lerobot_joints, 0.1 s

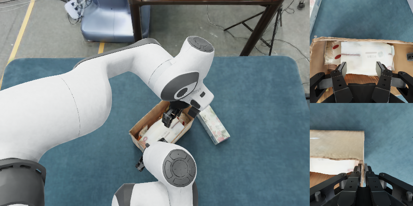R joints 12 -5 27 -158 34 173 94, 378 13 150, 25 24 -94, -75 66 -3, 5. L joints 8 39 -49 -96 26 105 33, 501 -70 162, -26 13 -96, -76 58 28, 57. Camera 249 -23 888, 39 3 -92, 6 -100 -1
{"right_j1.pos": 12.2, "right_j2.pos": -5.0, "right_j3.pos": 27.3, "right_j4.pos": -158.4, "right_j5.pos": 33.5, "right_j6.pos": 173.0, "right_j7.pos": 93.5, "right_grip.pos": 6, "left_j1.pos": 8.1, "left_j2.pos": 39.3, "left_j3.pos": -49.0, "left_j4.pos": -96.5, "left_j5.pos": 26.3, "left_j6.pos": 104.6, "left_j7.pos": 32.8, "left_grip.pos": 67}

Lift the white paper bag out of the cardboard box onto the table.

{"right_j1.pos": 12.2, "right_j2.pos": -5.0, "right_j3.pos": 27.3, "right_j4.pos": -158.4, "right_j5.pos": 33.5, "right_j6.pos": 173.0, "right_j7.pos": 93.5, "right_grip.pos": 0, "left_j1.pos": 12.5, "left_j2.pos": 34.5, "left_j3.pos": -50.0, "left_j4.pos": -109.0, "left_j5.pos": 31.2, "left_j6.pos": 120.7, "left_j7.pos": 33.7, "left_grip.pos": 100}
